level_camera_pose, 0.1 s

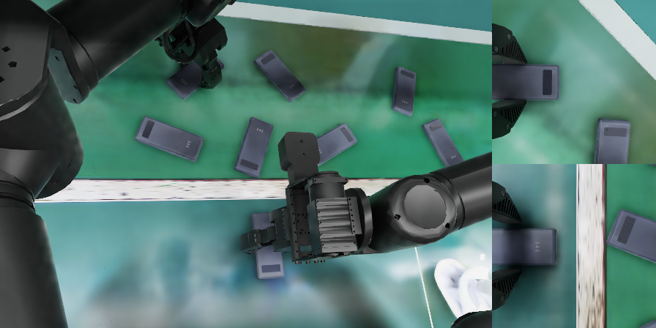R 230 689 112, 0 100 -1, 100 0 9, 61. L 92 689 433, 14 98 15, 73 0 -68, 47. Camera 702, 25 91 34, 96 -27 0
R557672278500600499600500509061 L523672358514598515573500432047

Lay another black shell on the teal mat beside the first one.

R558670278500600500600500509062 L523670358514598515573500432034
